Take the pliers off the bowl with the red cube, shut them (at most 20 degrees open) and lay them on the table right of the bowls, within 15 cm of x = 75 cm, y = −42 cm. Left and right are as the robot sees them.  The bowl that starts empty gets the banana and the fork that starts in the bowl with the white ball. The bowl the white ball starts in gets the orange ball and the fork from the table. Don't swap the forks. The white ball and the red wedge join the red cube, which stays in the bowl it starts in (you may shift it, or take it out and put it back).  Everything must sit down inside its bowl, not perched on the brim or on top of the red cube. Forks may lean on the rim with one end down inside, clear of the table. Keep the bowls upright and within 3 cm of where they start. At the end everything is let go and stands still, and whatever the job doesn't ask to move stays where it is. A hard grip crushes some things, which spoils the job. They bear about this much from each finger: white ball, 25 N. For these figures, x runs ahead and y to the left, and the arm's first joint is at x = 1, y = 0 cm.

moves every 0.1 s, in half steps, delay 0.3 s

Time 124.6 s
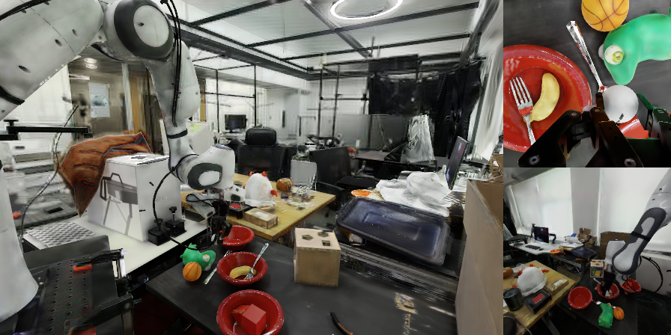C512 R469614452490599511436486576039e434458390

R499476414
R498478405495498496500
R497478424
R501478418
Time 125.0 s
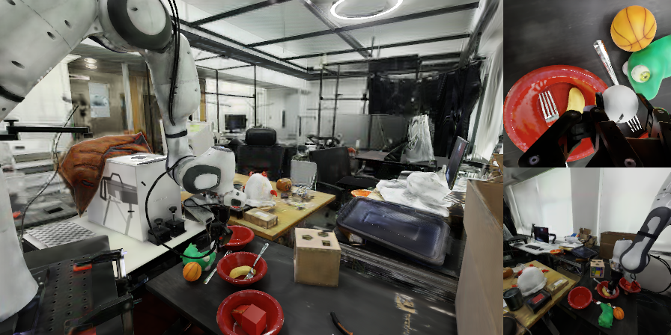C512 R471613440491599509436487576039e436454386

R502476412
R505476400495498496500
R506478390495498496500
R505478388495498496500
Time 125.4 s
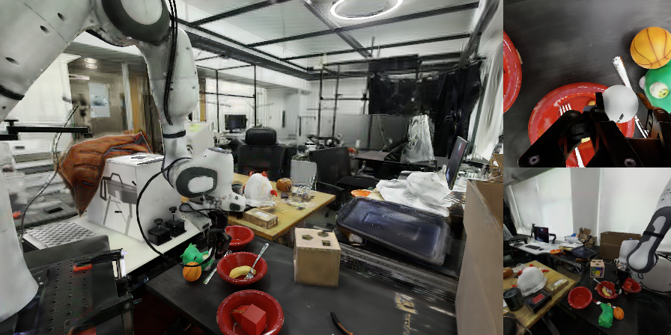C512 R471613429492599508436488576039e437452382

R506476390495498496500
R506476390495496496500
R507476391494496494500
R507476391494496494500
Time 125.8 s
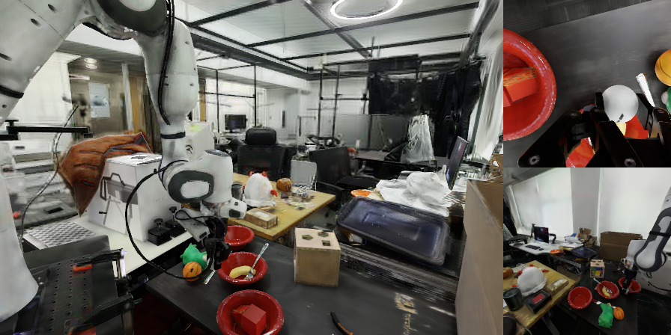C512 R472614415493600507437490577039e439450376

R513474395495496496500
R519472396495496496500
R526472402495496496500
R539480408495496496500
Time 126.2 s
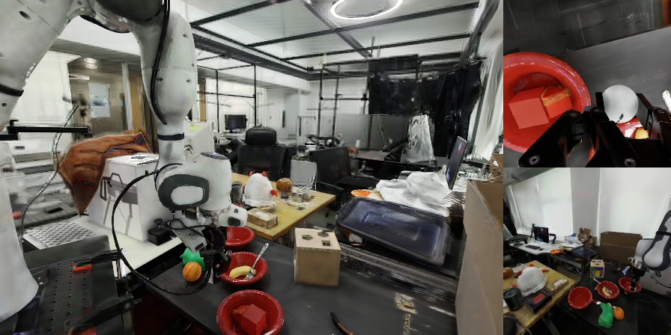C512 R474613399495600505437493577039e440448370

R547490415495496496500
R556498419495496496500
R545498444495496496500
R557516467495496496500
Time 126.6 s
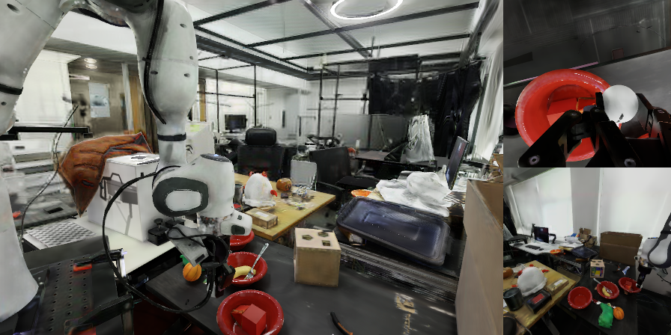C512 R478612385496600503436495577039e442446364

R567536484496496497500
R577552495496496497500
R563548495
R543558499
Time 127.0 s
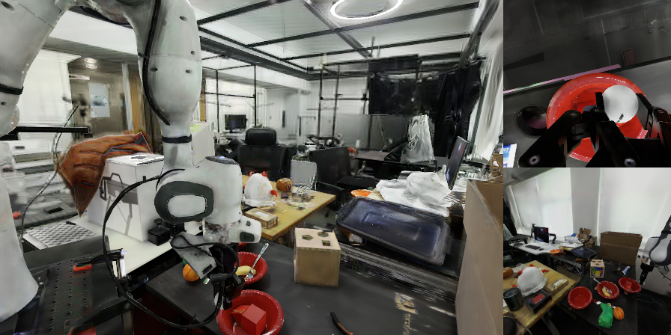C512 R485613377498600502436498577039e444447361

R525558504
R515554508
R510550510
R508544511
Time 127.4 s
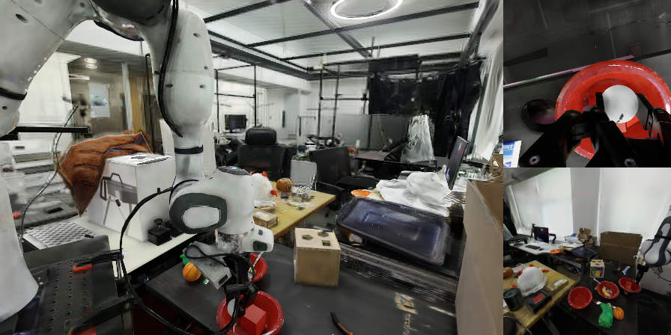C512 R491619377499600501436499577039e448453362

R507536512
R507530512
R506524511
R506522511
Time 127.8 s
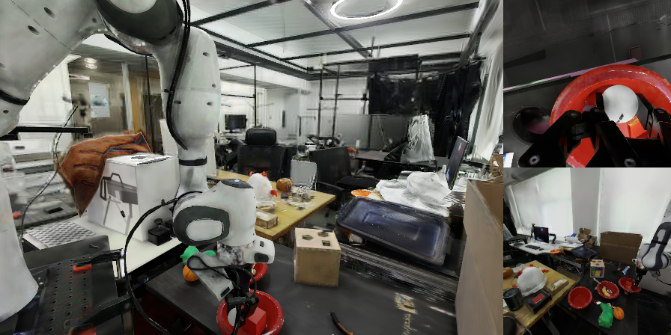C512 R491626378498600501436498577039e452459364

R506520511
R506520511
R507514510
R507510508
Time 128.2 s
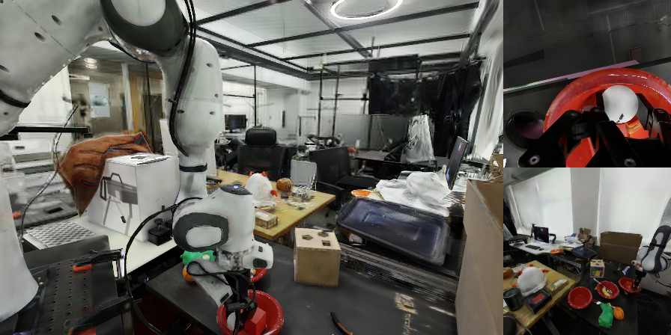C512 R491630378498600501435498576039e453463365

R507506508
R507504505
R507502505
R507502505
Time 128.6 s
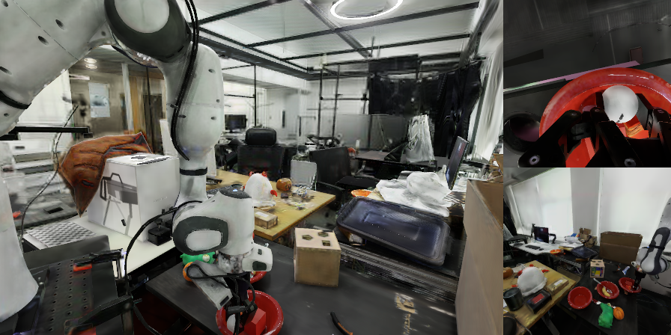C512 R491631379498600501435498576039e454464365

R506502506
R504502503
hold
R502500495
R502500495
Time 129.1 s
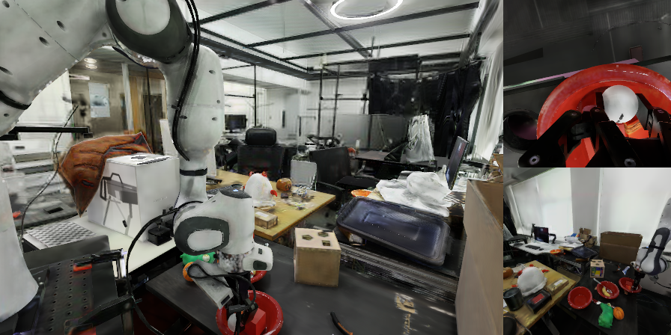C512 R491632380499600501435498576039e454465366

R503498496
hold
hold
hold
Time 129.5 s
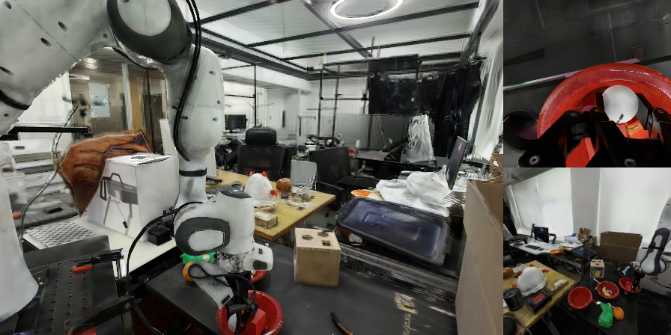C512 R492632380499600500435499576039e454465366

hold
R498500501500500500508
R498500501500500500508
R498500501500500500505
hold
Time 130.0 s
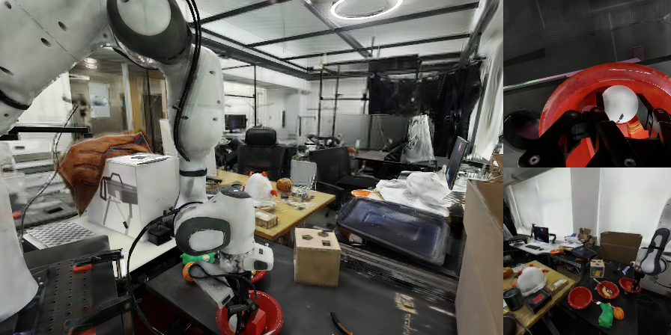C512 R492632380499600500435499576040e454465366

hold
hold
hold
hold
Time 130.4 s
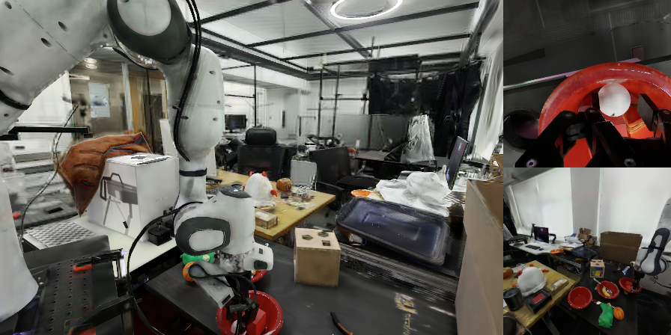C512 R492632380499600500435499576047e454465367

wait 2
R488474495
R480448493
R473418501500498500500
R472392511499496498500
R457398535496492497500
R442412552495488498500
R431434561495488498500
R430450568493486499530
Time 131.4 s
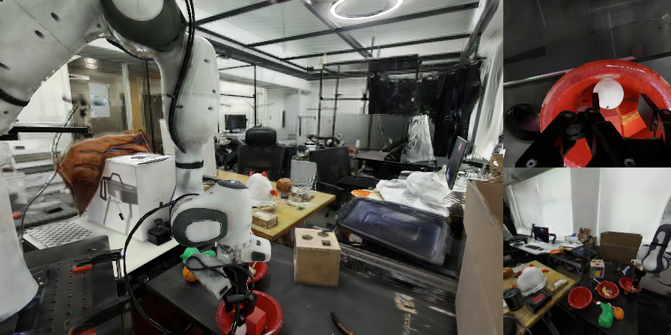C512 R491625381501600500434500575047e451459367

R435458569494488497530
R447464565494488497527
R448466567494488497518
R449470569495486496510
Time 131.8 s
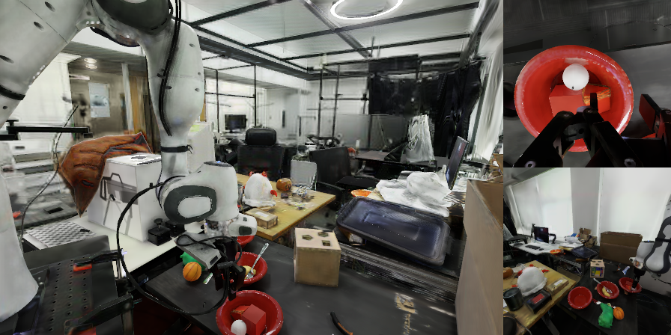C512 R483617392503600498429503570055e441452375

R450472566495488496500
R448476567494488497500
R447478570494488497500
R448480567494488497500
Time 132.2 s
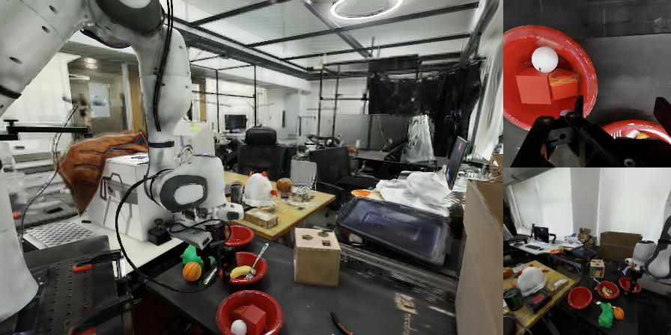C512 R476615404507600496424507564077e432450385

R447482570494488497500
R449486573494488497500
R453488573494488497500
R452496574492488498500
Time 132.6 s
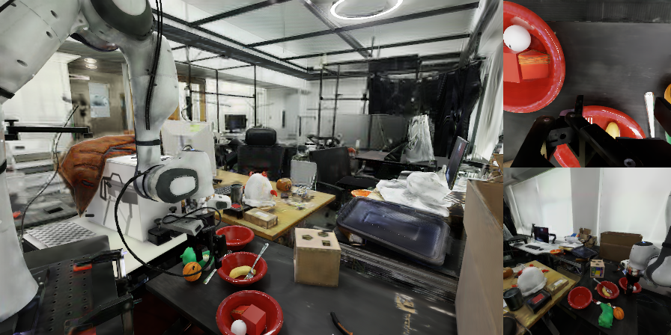C512 R468613416510599495419511558077e422450393

R452502571492490498500
R457508567492490498500
R469510549494494497500
R474514537494496497500
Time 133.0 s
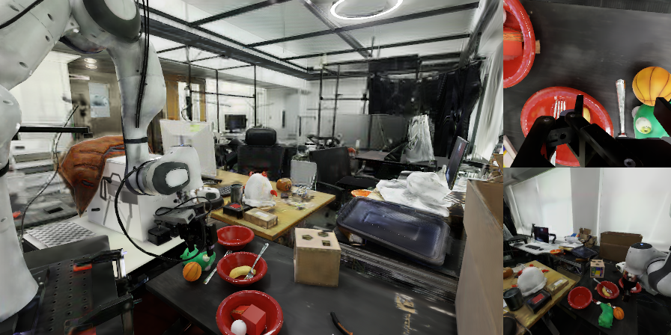C512 R460612428514599494415515551077e412450399

R480516527495496498500
R481516524493496499500
R484516520493498499500
R485514518493498499500
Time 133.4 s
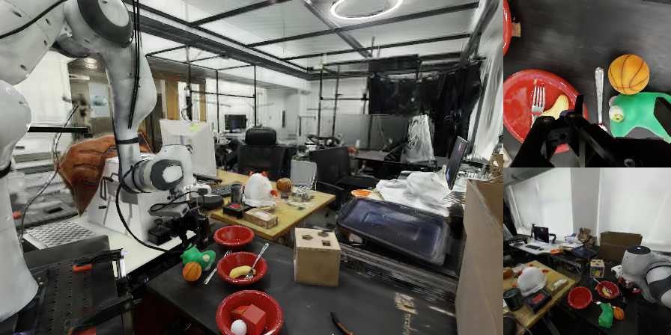C512 R453612436517598494413518546077e404451404

R488512516
R489510513
R490510510496500500500
R490508510
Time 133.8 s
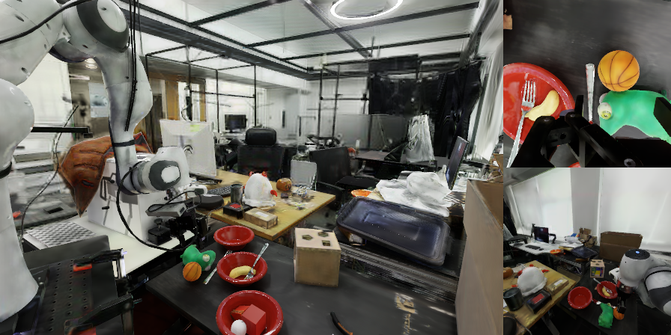C512 R450614440518598493412519543077e400453406

R490508507
R494506506
R498506501
R502504499
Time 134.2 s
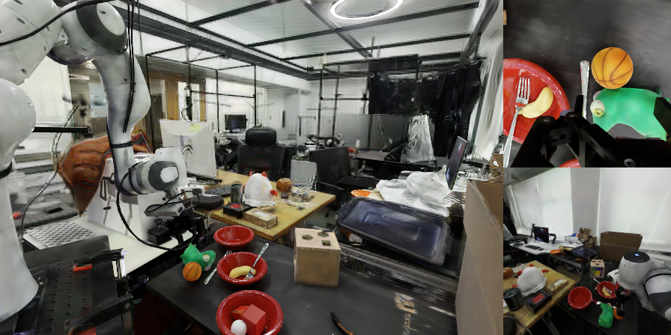C512 R448615442519598493412520542077e398454408

R501504497
R501504497
hold
hold
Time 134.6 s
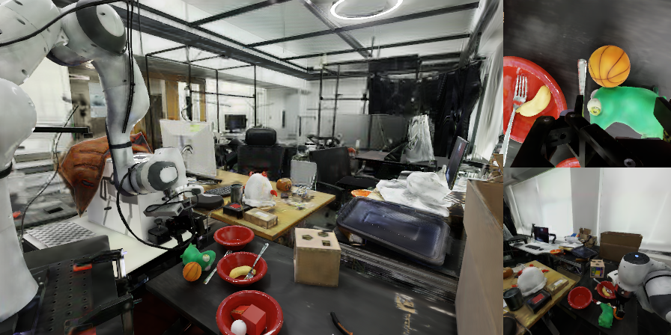C512 R448615443519598492412521542077e398455408

hold
hold
hold
hold
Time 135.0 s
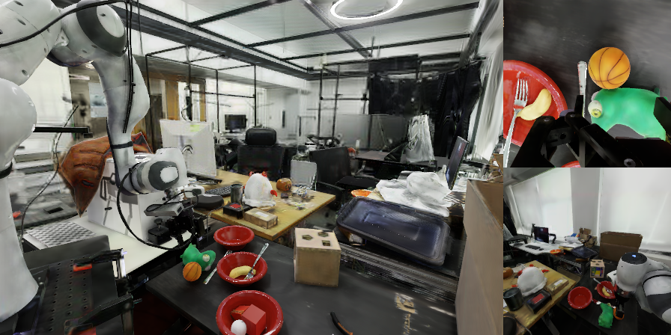C512 R448616443518598491412521544077e397455408

hold
hold
R504528491
R508556482
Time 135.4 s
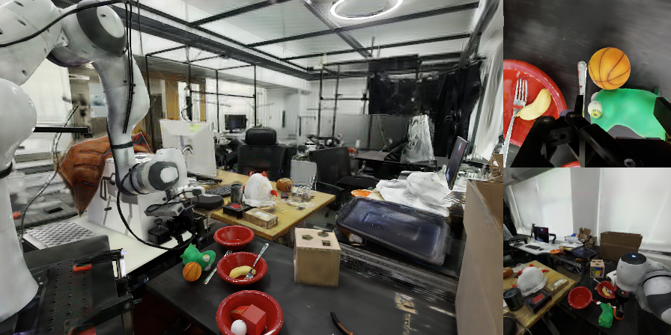C512 R448616442518598491412521543077e397455409

R509570479
R515588485
R517600493
R513594495507498501500
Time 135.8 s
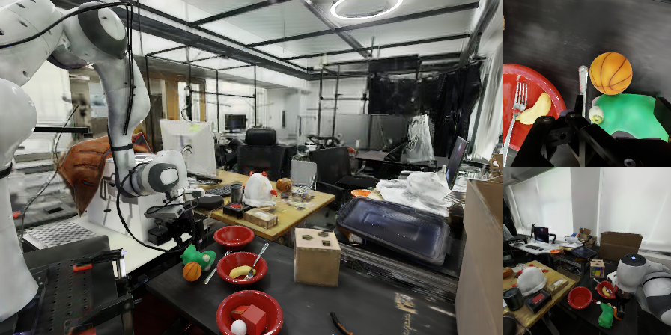C512 R448618440518598489412521542077e398457410

R509588495507498501500
R503560501507498501500
R499536507507500501500
R498516513507500501500
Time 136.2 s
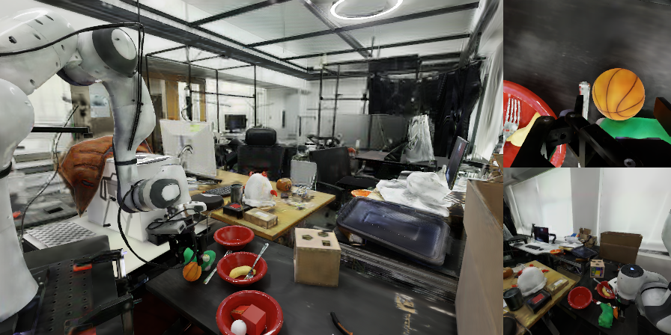C512 R450630437519597488412522542077e401467414

R497504515508500502500
R496502514508502502500
R496502509508502502500
R497502506505502502460
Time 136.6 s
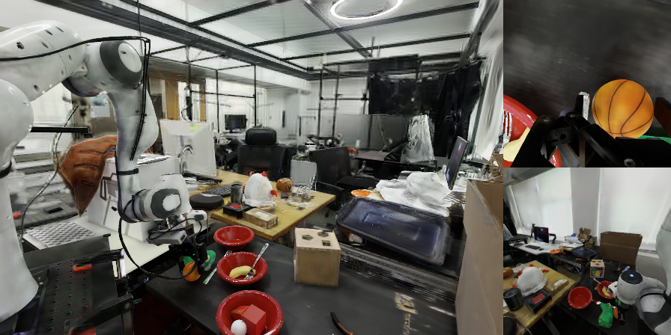C512 R451636435519597487412523541077e403473416

R498500501504500503460
R497500499503500501460
R497498499500500500460
R497498499500500500460
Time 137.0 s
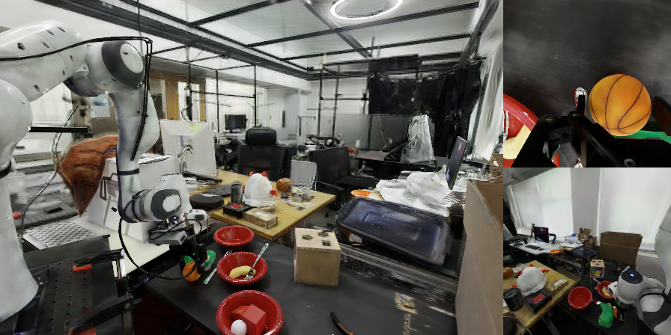C512 R451637437518598490412521542069e404473416

R497498499500500500460
R497498499500500500460
hold
hold
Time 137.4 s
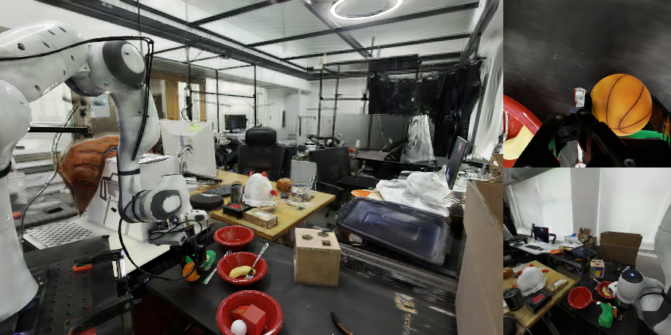C512 R451637437518598491412520542061e405473416

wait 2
R488472482
R477446467
R489408479
R504376498
R527356533
R541352550
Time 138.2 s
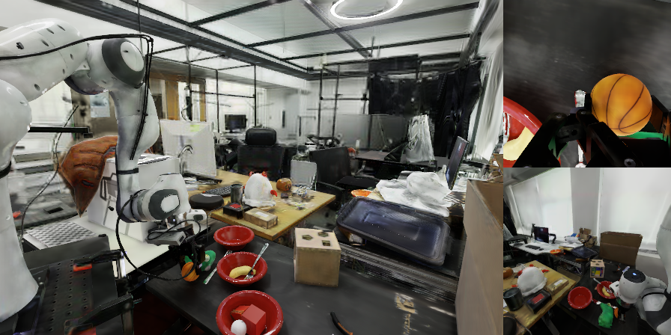C512 R449635435518598491412520543061e404470415

R555364572494498501490
R566380587494498501490
R563418577493498499490
R553452560493498499490
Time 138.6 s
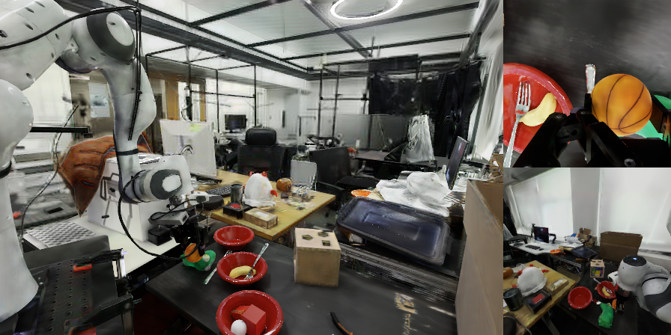C512 R453618441518598493412519543061e402458409

R540480540493498499490
R532494526491498500490
R529500520491498500490
R528504519493498499490
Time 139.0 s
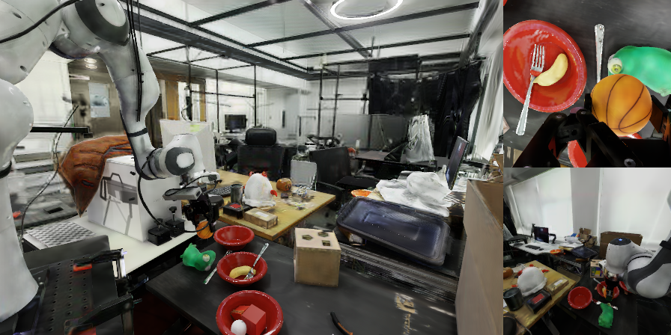C512 R460605453518598494412519543061e402451404

R527504517493498499490
R525506516493498499490
R525504516493498499490
R522504515493500499490
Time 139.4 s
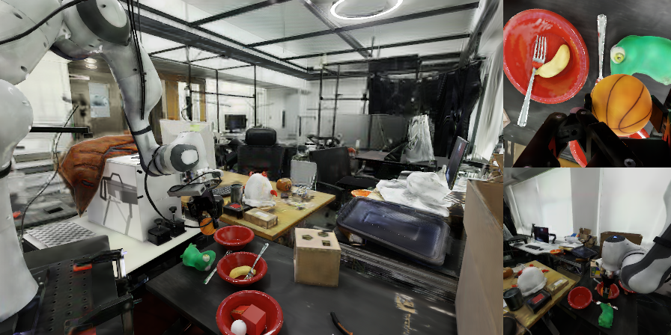C512 R463603456518598494412519543061e403452405

R519504510493500499490
R515506508493500499490
R514506504493500499490
R513506502493500499490
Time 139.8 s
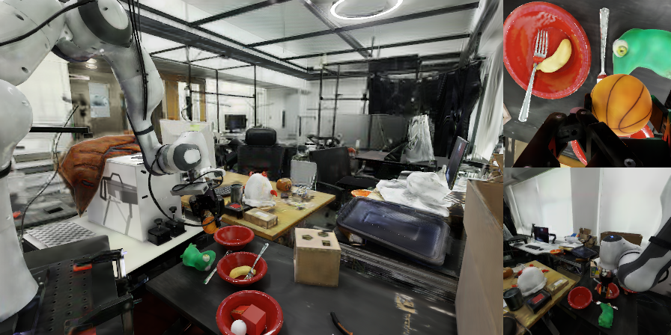C512 R464603458518598494412519543061e403453405

R512506500493500499490
R512506500493500499490
R512504500
R510504501
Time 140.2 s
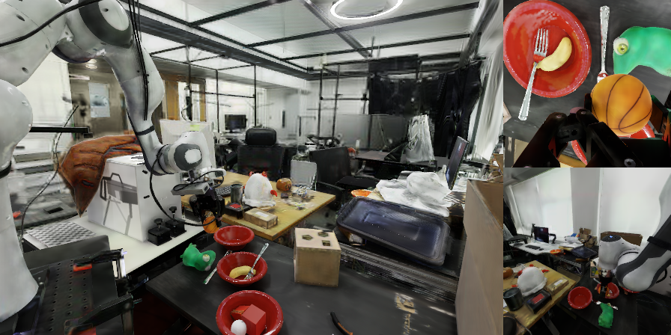C512 R465603459518598493412519543061e403453406

R507502501
hold
hold
hold
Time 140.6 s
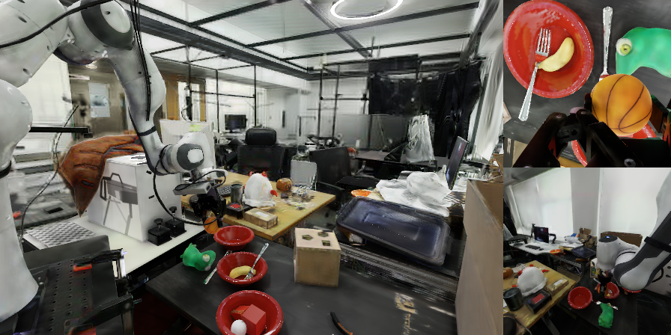C512 R466604459518598491411520542061e404454406

hold
hold
hold
hold
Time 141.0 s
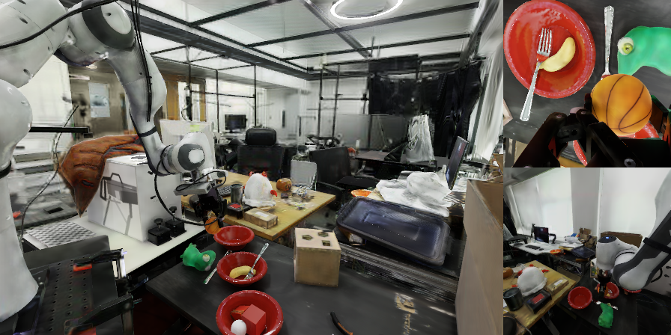C512 R466604459518598490412520542061e404455407

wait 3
R515496524
R531496549
R548496572
R548504567
R554518571
R556532574
R558542582
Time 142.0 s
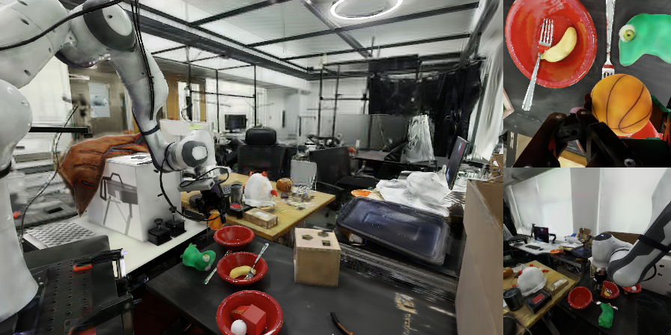C512 R469602465519598490412521542061e405456407

R544540569
R543550570
R544560572
R546566580503498505490
